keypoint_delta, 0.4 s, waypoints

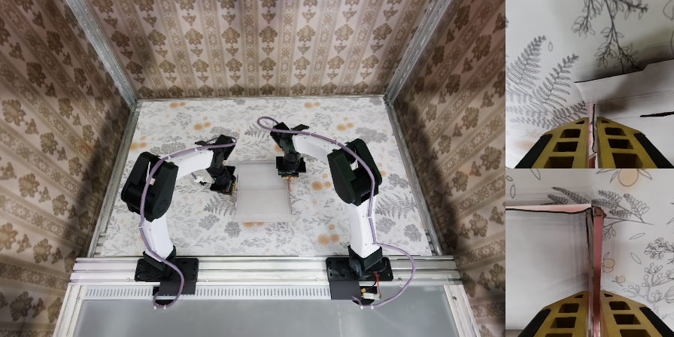R 107 924 503, 0 100 -1, 100 0 -1, 5. L -107 924 448, 25 96 -8, 26 1 96, 1. Camera 946, -3 86 50, 100 3 0

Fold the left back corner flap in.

R500500500505500500496500500 L505500509495501482490501493
